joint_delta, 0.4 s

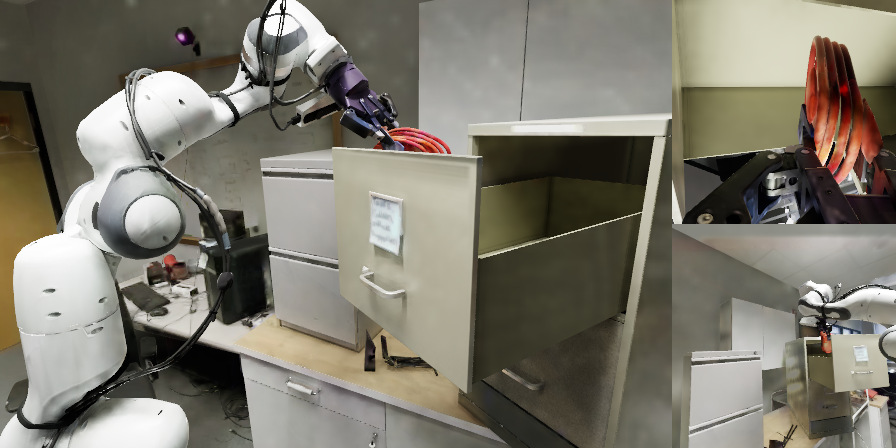R joints 31 3 -39 -60 -39 79 87, 504 -239 755, 8 -67 -74, 94 -20 28, 31. Camera -168 -547 789, 80 54 -26, 54 -84 -5

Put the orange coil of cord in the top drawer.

R434558466500568503482470
